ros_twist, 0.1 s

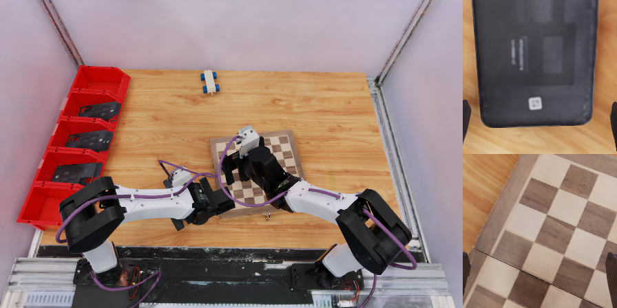R 317 -45 104, 74 51 -45, 55 -84 -4, 92. L 187 85 27, 52 27 -81, 54 -84 7, 91. Camera -157 -26 992, 49 0 -87, 2 -100 1

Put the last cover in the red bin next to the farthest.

right_twist: {linear: {x: 0.000, y: 0.000, z: 0.000}, angular: {x: 0.00, y: 0.00, z: 0.00}}
right_gripper: {position: 0.092}
left_twist: {linear: {x: 0.002, y: 0.005, z: -0.002}, angular: {x: 0.00, y: 0.00, z: 0.00}}
left_gripper: {position: 0.092}
